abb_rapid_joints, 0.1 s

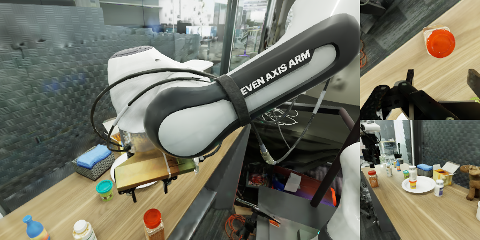R joints 16 -1 5 -122 -1 120 66, 498 189 144, 0 -1 -100, 71 70 -1, 69. Camera 301 429 530, 37 -79 -49, -90 -43 0
MoveAbsJ [16.1,-1.3,4.9,-122.2,-1.0,120.3,66.4], vmax, fine, tool0;
g_MoveTo 69.3;

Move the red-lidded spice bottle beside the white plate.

MoveAbsJ [16.9,-1.9,5.7,-123.6,-0.6,121.0,63.8], vmax, fine, tool0;
g_MoveTo 70.0;
